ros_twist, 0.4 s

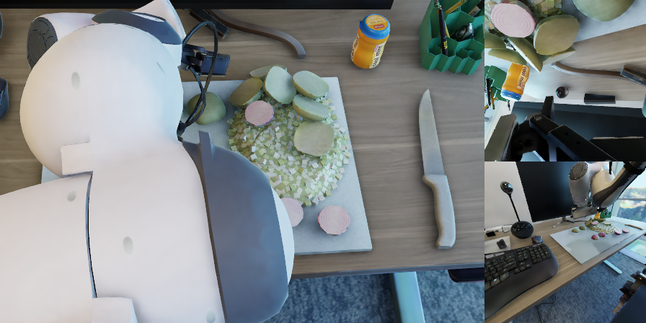R 827 -6 129, 55 -56 -62, 55 80 -23, 89. Camera 152 -2 861, 54 -7 -84, -3 -100 6

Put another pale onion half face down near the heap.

twist: {linear: {x: 0.044, y: -0.138, z: -0.024}, angular: {x: 0.00, y: 0.52, z: 0.56}}
gripper: {position: 0.089}
